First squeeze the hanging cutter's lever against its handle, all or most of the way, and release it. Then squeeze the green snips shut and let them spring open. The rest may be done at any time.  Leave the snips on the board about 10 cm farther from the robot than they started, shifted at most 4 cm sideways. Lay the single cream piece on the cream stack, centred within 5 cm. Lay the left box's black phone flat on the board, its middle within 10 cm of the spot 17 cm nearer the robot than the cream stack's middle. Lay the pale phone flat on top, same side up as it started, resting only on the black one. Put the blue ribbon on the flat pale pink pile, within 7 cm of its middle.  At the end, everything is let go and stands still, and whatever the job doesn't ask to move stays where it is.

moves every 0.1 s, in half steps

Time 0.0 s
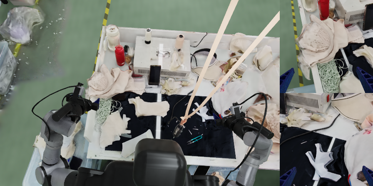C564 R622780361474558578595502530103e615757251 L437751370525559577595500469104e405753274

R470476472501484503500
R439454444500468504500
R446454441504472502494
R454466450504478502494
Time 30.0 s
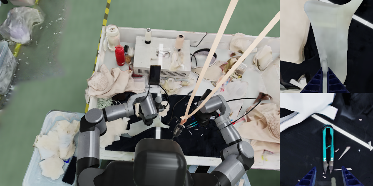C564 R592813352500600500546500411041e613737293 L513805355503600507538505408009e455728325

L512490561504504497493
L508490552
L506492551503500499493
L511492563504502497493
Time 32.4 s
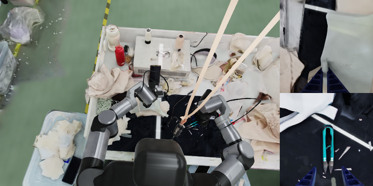C564 R592813352500600500546500411041e613737293 L516812391512595528519526405009e468729323

hold
hold
hold
hold
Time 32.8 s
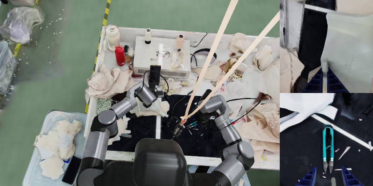C564 R592813352500600500546500411041e613737293 L516812391512595528519526405009e468729323

L500500500500500500528
L500500500500500500528
L500500500500500500520
hold
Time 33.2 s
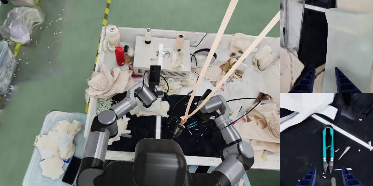C564 R592813352500600500546500411041e613737293 L516812391512595528519526405035e468729323

hold
hold
hold
L483462477498498499500
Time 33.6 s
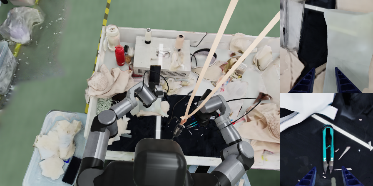C564 R592813352500600500546500411041e613737293 L515811390512595528520525405035e466728324

L466424454496496498500
L462436445496498500500
L472466439496498500500
L467480439494494499500
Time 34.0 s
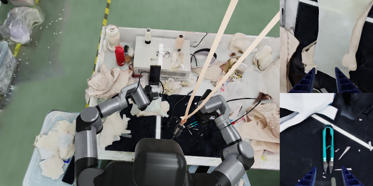C564 R592813352500600500546500411041e613737293 L506800379510596525525522406035e449724325

L478484461
L477492458496496498500
L468496446494492499500
L460498439493492501500
